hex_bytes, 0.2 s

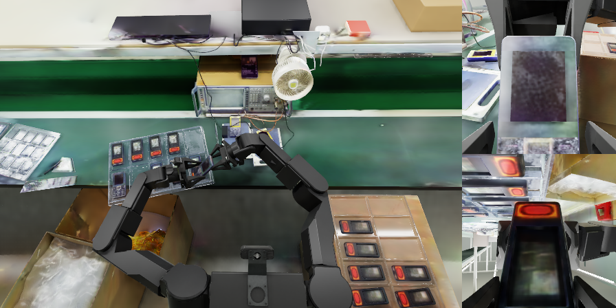R -102 962 613, -85 47 -21, 24 0 -97, 53. L -150 998 600, 97 9 23, 24 -1 -97, 68. Camera 1860, -2 83 56, 100 3 0

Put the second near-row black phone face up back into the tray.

8008008008008008009338097F980880080080051D
